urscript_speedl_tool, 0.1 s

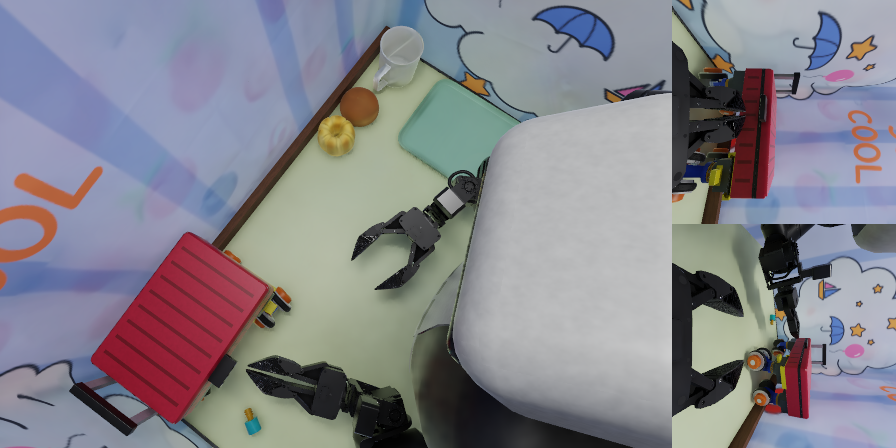R 57 772 61, -77 17 -61, -62 0 78, 69. L -146 722 -112, -95 -12 27, 28 0 96, 4. Camera 871, 0 98 21, 100 0 0

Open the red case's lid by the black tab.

speedl(in_tool([0.000, 0.000, 0.000, 0.00, 0.00, 0.00]), a=5) # right
rq_move(61) # right
speedl(in_tool([0.014, -0.024, 0.013, 0.09, 0.04, -0.01]), a=5) # left
rq_move(244) # left
